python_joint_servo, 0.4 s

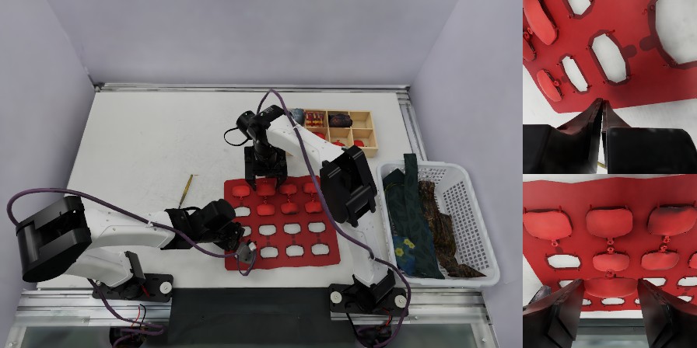R joints 42 125 108 -72 2 36, 286 -25 80, 3 -1 -100, 10 -100 1, 53. L joints -61 76 27 -5 -4 61, 181 73 29, 35 -47 -81, -76 36 -54, 0. Camera -184 -25 944, 51 1 -86, 5 -100 1
right.servo_j([0.730, 2.189, 1.891, -1.259, 0.033, 0.636])
right.gripper.move(0.053)
left.servo_j([-1.063, 1.332, 0.477, -0.088, -0.078, 1.060])
left.gripper.move(0.000)

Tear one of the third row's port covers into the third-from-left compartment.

right.servo_j([0.558, 2.079, 1.793, -1.149, 0.088, 0.469])
right.gripper.move(0.040)
left.servo_j([-1.059, 1.298, 0.526, -0.134, -0.064, 1.055])
